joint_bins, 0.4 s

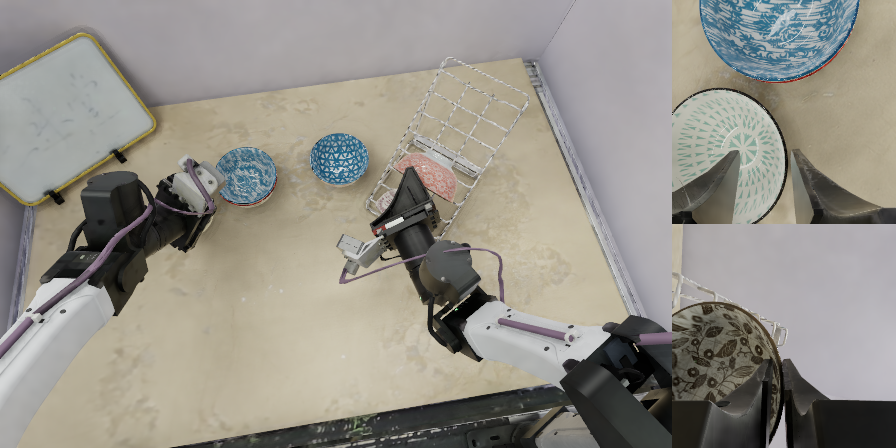R joints 28 98 32 62 17 -107, 427 -170 174, 98 20 -7, 1 31 95, 6. L joints -11 100 66 -7 16 34, 451 188 103, 64 -41 -64, -69 -68 -26, 32. Camera 143 -16 738, 36 -4 -93, -15 -99 -1

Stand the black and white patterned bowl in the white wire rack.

131 133 126 130 129 128 0 128 128 128 128 128 128 93
